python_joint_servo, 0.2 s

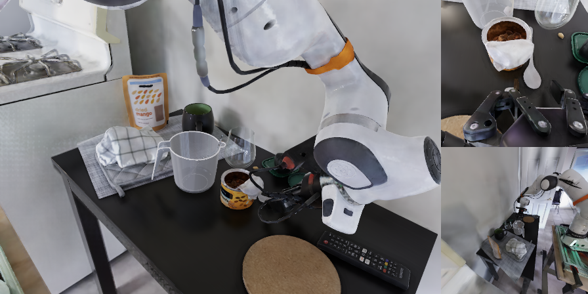R joints -22 48 -11 -91 49 106 35, 580 -174 35, 6 70 -71, 100 -9 -1, 53. Camera 103 -433 504, 61 58 -54, 71 -71 4
arm.servo_j([-0.390, 0.842, -0.185, -1.589, 0.851, 1.853, 0.613])
arm.gripper.move(0.053)

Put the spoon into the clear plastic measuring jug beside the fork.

arm.servo_j([-0.384, 0.850, -0.176, -1.596, 0.857, 1.871, 0.612])
arm.gripper.move(0.052)
